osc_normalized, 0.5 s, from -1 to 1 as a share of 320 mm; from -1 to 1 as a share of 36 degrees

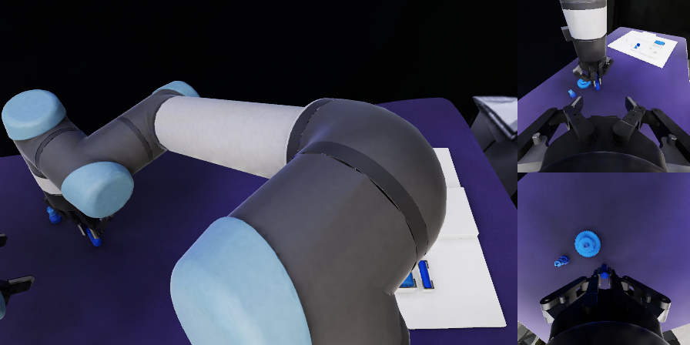R 486 272 55, -2 2 -100, -50 -87 0, 15. L 397 362 137, 39 -66 -64, -86 -51 0, 85. Camera 7 61 803, 58 -11 -81, -19 -98 0

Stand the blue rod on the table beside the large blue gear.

[0.002, -0.001, 0.028, 0.001, -0.005, 0.002, 0.35, 0.000, 0.000, 0.000, 0.000, 0.000, 0.000, -0.99]
